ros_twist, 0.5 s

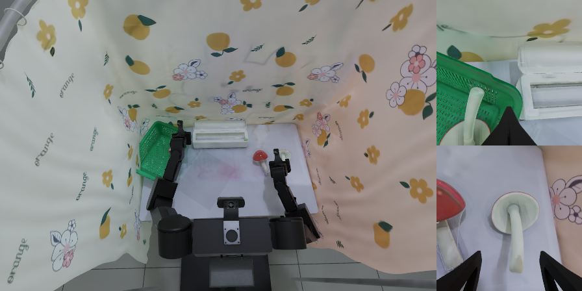R 424 -310 132, 65 -31 -70, -4 -93 38, 59. L 599 226 168, 74 -10 -66, -6 -99 8, 0. Camera -124 50 1345, 48 -1 -88, -2 -100 0

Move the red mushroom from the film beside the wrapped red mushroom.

right_twist: {linear: {x: 0.000, y: 0.000, z: -0.001}, angular: {x: 0.00, y: 0.00, z: 0.00}}
right_gripper: {position: 0.060}
left_twist: {linear: {x: 0.000, y: 0.000, z: 0.000}, angular: {x: 0.00, y: 0.00, z: 0.00}}
left_gripper: {position: 0.000}
